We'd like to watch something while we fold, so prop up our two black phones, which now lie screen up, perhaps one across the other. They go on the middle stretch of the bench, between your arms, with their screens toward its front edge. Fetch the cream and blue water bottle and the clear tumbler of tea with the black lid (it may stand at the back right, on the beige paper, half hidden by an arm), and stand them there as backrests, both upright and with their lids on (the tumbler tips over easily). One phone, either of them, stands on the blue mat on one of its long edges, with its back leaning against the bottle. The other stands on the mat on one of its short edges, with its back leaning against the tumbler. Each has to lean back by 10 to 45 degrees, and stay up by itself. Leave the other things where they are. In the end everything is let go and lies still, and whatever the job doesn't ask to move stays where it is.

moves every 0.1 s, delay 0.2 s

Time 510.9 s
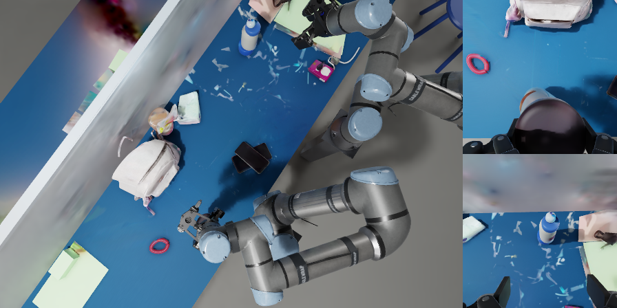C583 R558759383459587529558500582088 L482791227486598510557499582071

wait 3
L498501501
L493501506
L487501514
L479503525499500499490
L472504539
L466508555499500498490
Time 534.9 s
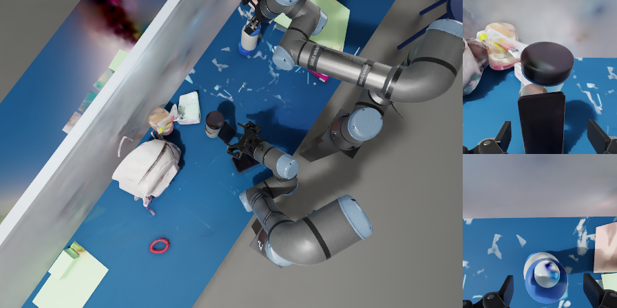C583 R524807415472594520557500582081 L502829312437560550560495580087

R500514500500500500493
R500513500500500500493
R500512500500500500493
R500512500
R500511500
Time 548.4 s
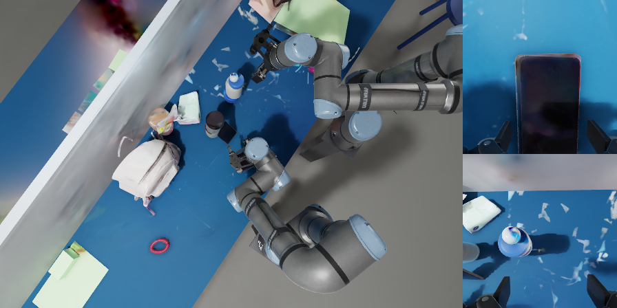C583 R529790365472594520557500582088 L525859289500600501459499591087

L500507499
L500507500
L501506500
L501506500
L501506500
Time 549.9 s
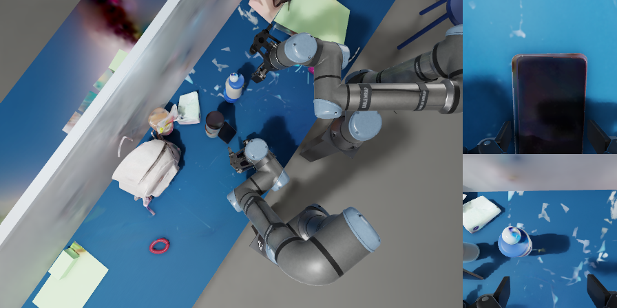C583 R529790365472594520557500582088 L525864289500600501459499591087

hold
hold
hold
hold
L501498500499500500494
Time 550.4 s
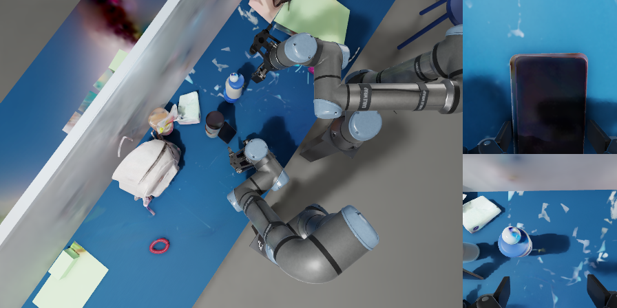C583 R529790365472594520557500582088 L525864289500600501460499592087

L500497500500500500494
L500496500500500500490
L500495500500500500490
L500494501500500500491
L500494501500500500492
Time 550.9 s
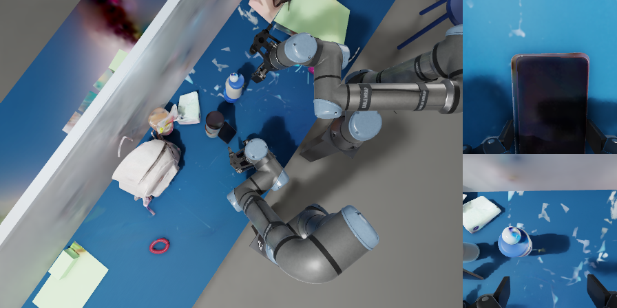C583 R529790365472594520557500582088 L525864289500600500460500592082

L500485501500500500487
L499476501500500500488
L499478501500500500488
L500482501
L500489501
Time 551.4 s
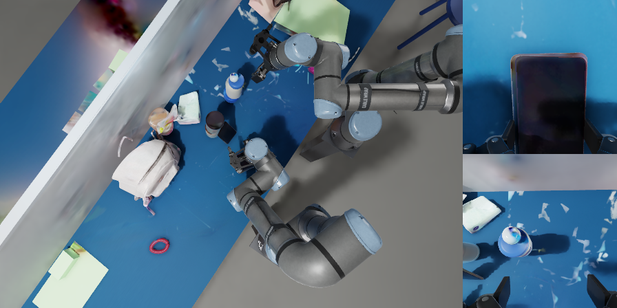C583 R529790365472594520557500582088 L525860289500600500460500592078

L500493501
L500496501
L499497501
L499498501
hold
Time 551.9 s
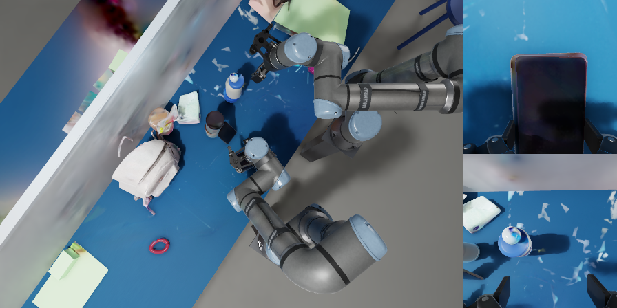C583 R529790365472594520557500582088 L525858289500600500460500592078

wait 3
L500496508503500502490
L500483529510500507490
L503464558520499514490
L510441585530499518490
L520422600538498519490
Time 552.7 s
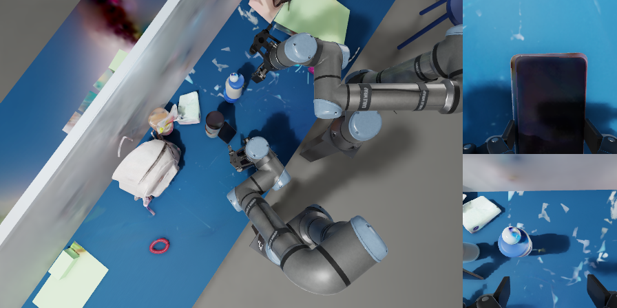C583 R529790365472594520557500582088 L525855293497600504460495591078

L519433581531499515490
L526430574531499512490
L525442556525500508490
L519457539518500505490
L513472524512500503490
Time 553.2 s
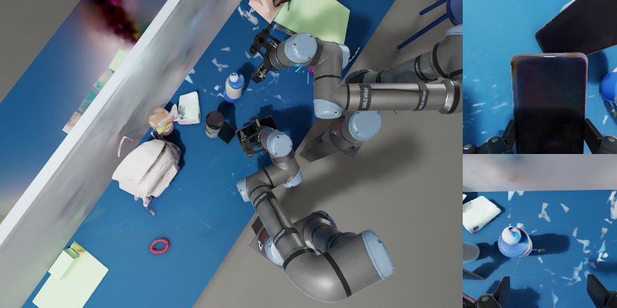C583 R529790365472594520557500582088 L531834320480590538463457582078

L508484513507500501490
L504492506503500500490
L502496503
L501498502
hold
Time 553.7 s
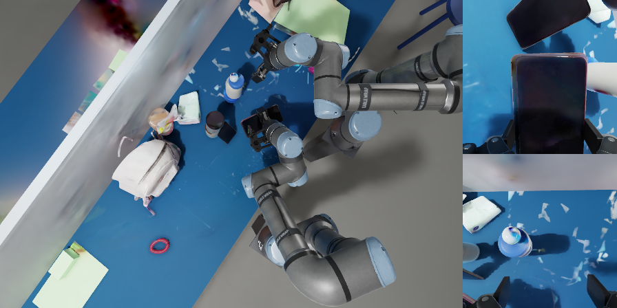C583 R529790365472594520557500582088 L533829324479587545463450579078

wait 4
R501502500499499499500
R504508498498497497500
R508517495496494494500
R512528492493490491500
R518539487489486489500
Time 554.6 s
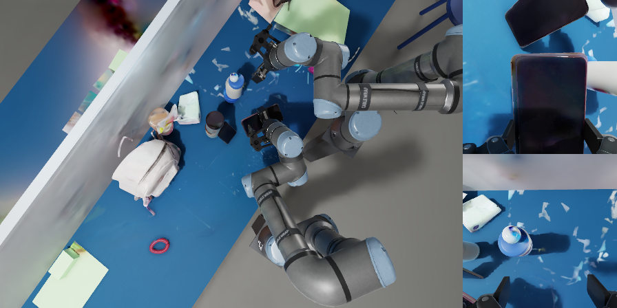C583 R529791365473594518556500583088 L534829324479587545463450579078

R524549483484483487500
R529555478480480486500
R533559474476477486500
R536559469471475487500
R537556465467475490500
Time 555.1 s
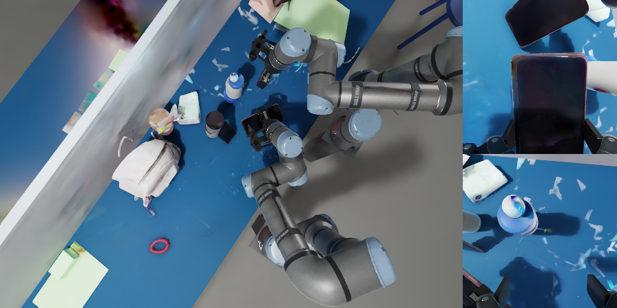C583 R536806359485599497540509591088 L534829324479587545463450579078

R537551462463475494500
R535544460461477499500
R531536460459480505500
R526527462458483510500
R520518465458487515500
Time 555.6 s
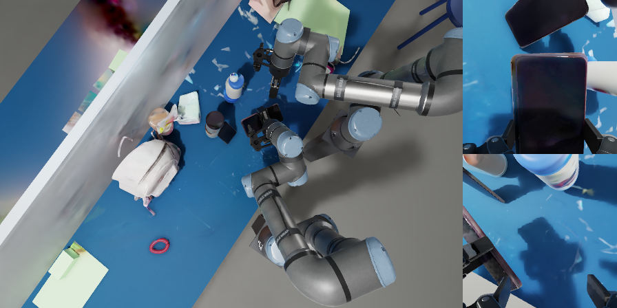C583 R546820349496593462519538591088 L534829324479587545463450579078

R514510470459492519500
R508503476462496523500
R503498484465500525500
R498494491469504526500
R495492497473507526500
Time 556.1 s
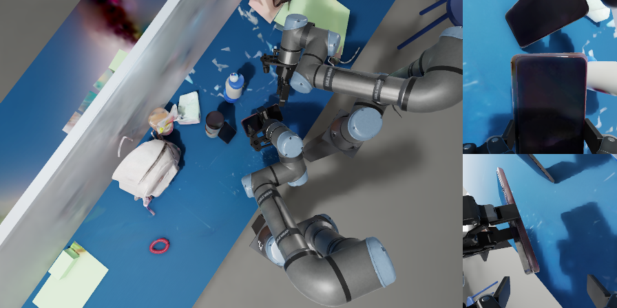C583 R551824339488567427499573568088 L534829324479587545463450579078

R493491502478509524500
R493492505482509521500
R494493507487508517500
R496495506491507513500
R497497504494505508500
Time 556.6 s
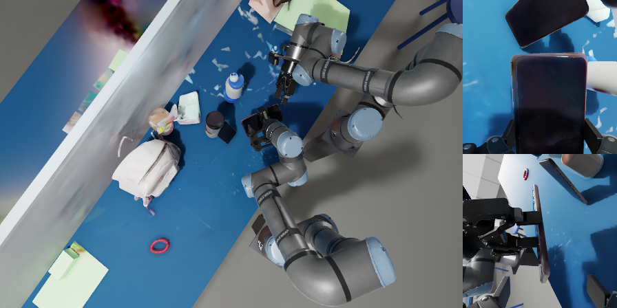C583 R549822339468542415483586549088 L534829324479587545463450579078

R499498503497503505500
R499499501498501502500
hold
hold
hold
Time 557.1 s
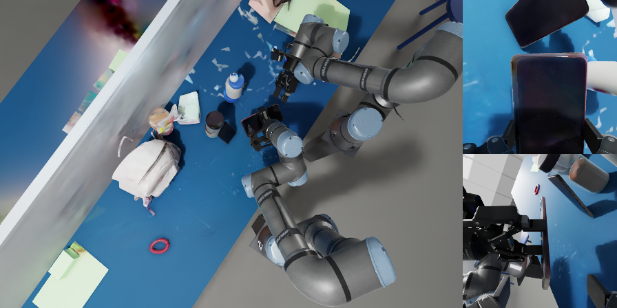C583 R549821340462536414479587545088 L534829324479587545463450579078

R498502496500500500460
R496504491500500500460
R495505487500500501460
R494506484
R494506484500500500468
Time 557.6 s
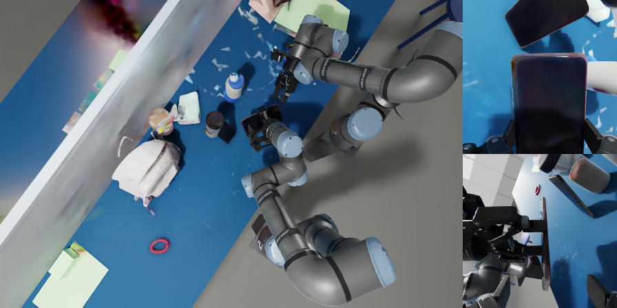C583 R548821339462535414479587545074 L534829324479587545463450579078

R494506485500500500484
R495505486500500500494
R496505487500500500494
R496505488
R497504489
